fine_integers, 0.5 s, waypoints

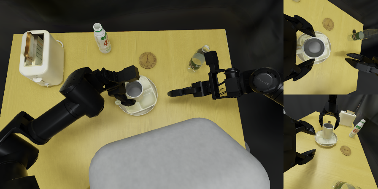R 352 -125 133, 10 67 -74, 28 -73 -62, 64. L 377 47 102, 7 -50 -87, -99 -13 0, 92. Camera 150 22 891, 25 -1 -97, -4 -100 0
35221,-12525,13283,-23946,-2968,-2569,6368,37681,4690,10236,20661,-18079,5575,9210

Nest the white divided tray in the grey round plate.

35217,-12545,13270,-23959,-2947,-2579,9202,37751,4719,10452,20661,-18079,5575,9238
